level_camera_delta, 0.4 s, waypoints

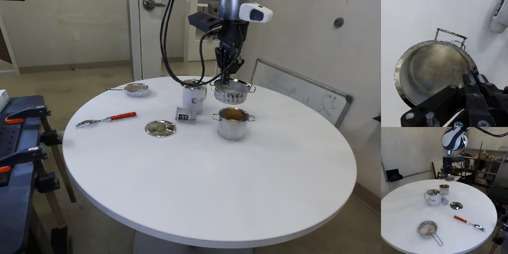R 112 226 637, -1 100 3, -35 -3 94, 3. Camera 393, 3 52 86, 100 -6 0

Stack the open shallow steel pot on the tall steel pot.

R547540535496503500497
